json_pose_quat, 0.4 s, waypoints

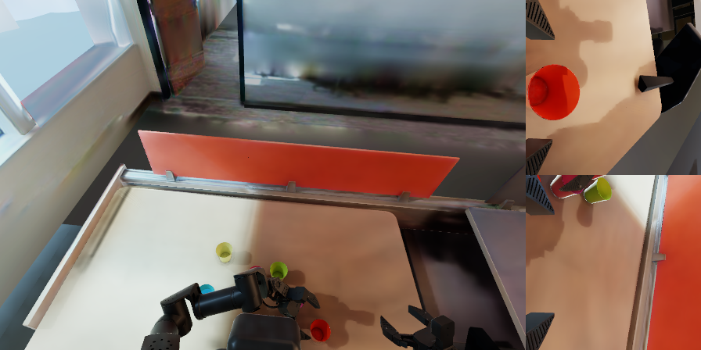R 267 -428 266, 73 36 -58, 40 -92 -6, 108. L 240 -204 102, -26 -74 -62, -94 34 -1, 108. Camera -43 2 1241, 66 4 -75, 9 -100 3
{"right": {"position": [0.267, -0.428, 0.266], "rotation": [0.120, -0.874, -0.167, -0.440], "gripper": 0.108}, "left": {"position": [0.240, -0.204, 0.102], "rotation": [0.356, 0.516, -0.736, 0.256], "gripper": 0.108}}

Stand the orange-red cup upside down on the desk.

{"right": {"position": [0.283, -0.394, 0.268], "rotation": [0.176, -0.864, -0.186, -0.433]}, "left": {"position": [0.227, -0.227, 0.081], "rotation": [0.360, 0.517, -0.734, 0.253], "gripper": 0.094}}
